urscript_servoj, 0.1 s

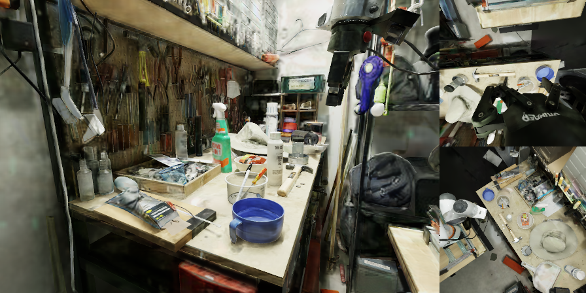R joints -7 -50 -6 -157 -5 117 -4, 324 -73 251, 13 -2 -99, 9 100 0, 88. Camera 312 492 260, 47 -86 -19, -88 -48 -2
servoj([-0.1142, -0.8749, -0.0987, -2.7462, -0.0827, 2.0414, -0.0754])
rq_move(0)

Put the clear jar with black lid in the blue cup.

servoj([-0.1302, -0.8158, -0.1503, -2.7208, -0.1104, 2.0730, -0.1194])
